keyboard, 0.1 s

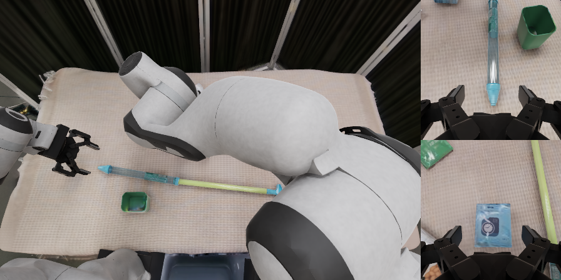R -50 712 321, 38 92 -8, -19 0 -98, 85. L -393 746 232, 54 84 -10, -17 -1 -98, 76. Camera 848, 0 93 38, 100 0 0

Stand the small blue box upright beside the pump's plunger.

R> d1 f8 x1 L> x1
